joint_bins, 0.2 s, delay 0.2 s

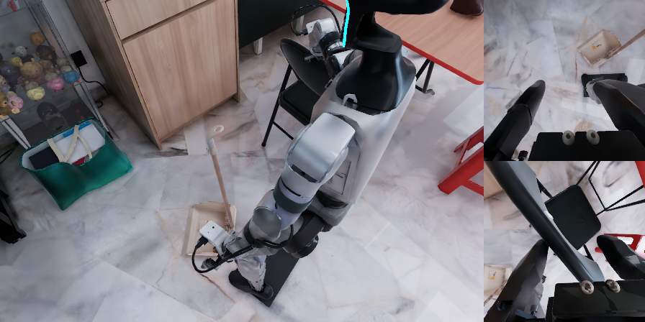R joints -32 -29 -41 31 2 68 -20, 226 -449 742, 6 -59 -81, -71 -60 38, 69. L joints -12 16 6 81 5 -10 -4, 159 264 543, 40 13 -91, -4 -99 -16, 69. Camera -64 447 1449, 32 -46 -83, -82 -57 0

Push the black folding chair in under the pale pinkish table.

133 126 134 109 131 144 134 255 128 128 128 128 128 128 128 255
